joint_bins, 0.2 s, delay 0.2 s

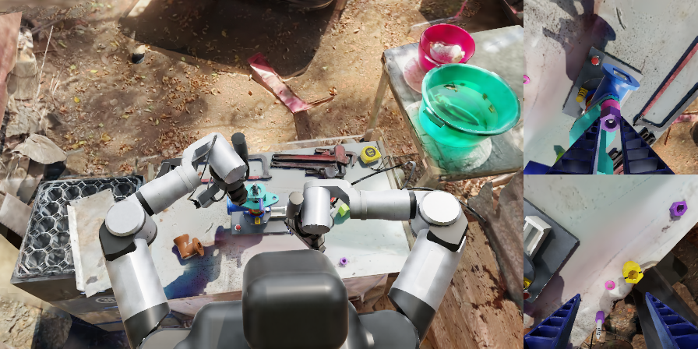R joints -90 -59 79 -119 -90 76 41, 290 -110 154, 0 -1 -100, -76 -65 0, 77. L joints -94 46 -72 -80 94 86 -86, 440 87 203, 1 0 -100, 88 48 1, 24. Camera 18 17 1204, 44 -1 -90, -6 -100 -2

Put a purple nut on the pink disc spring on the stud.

128 128 128 128 128 128 128 189 127 128 129 129 128 129 129 25
